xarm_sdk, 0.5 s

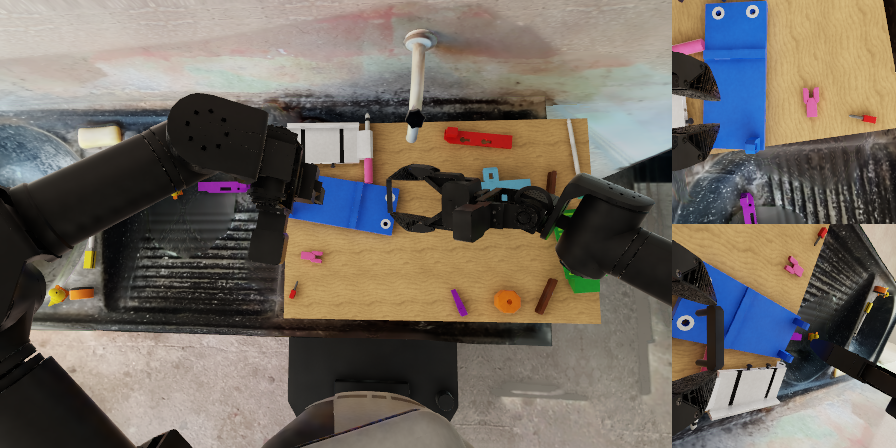R 428 -44 113, 19 82 -54, 91 5 41, 65. L 421 120 146, 1 1 -100, 18 98 1, 22. Camera 281 -5 890, 12 9 -99, 1 -100 -9
right.set_servo_cartesian([427.5, -44.2, 113.2, 143.1, -47.6, 122.2])
right.set_gripper_position(602)
left.set_servo_cartesian([420.8, 120.3, 146.2, 179.6, 0.2, 169.8])
left.set_gripper_position(201)

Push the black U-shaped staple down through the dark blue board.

right.set_servo_cartesian([414.6, -42.7, 98.0, 169.7, -58.9, 91.2])
right.set_gripper_position(228)
left.set_servo_cartesian([420.7, 120.3, 146.3, 179.6, 0.2, 169.8])
left.set_gripper_position(205)
